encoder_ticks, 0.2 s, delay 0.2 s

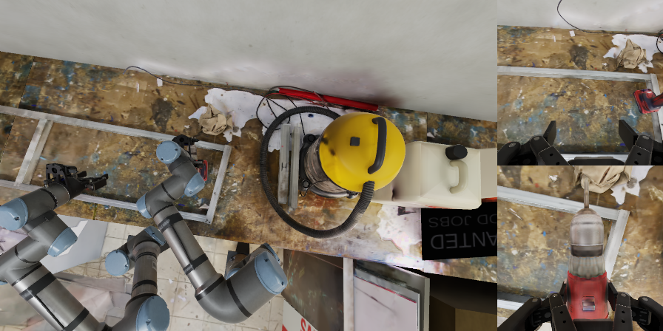R joints -45 -98 -89 -83 90 36, 481 12 288, 0 0 -100, 16 -99 0, 58. L joints -44 -54 -111 -86 69 40, 377 337 428, 48 -3 -88, 1 -100 4, 88. Camera 360 -269 1311, 16 2 -99, 15 -99 0
1534,936,1035,1101,3072,2453,58,1545,1435,791,1066,2834,2508,88

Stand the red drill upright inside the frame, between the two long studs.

1693,914,1025,1133,3072,2759,18,1545,1435,791,1066,2834,2508,88
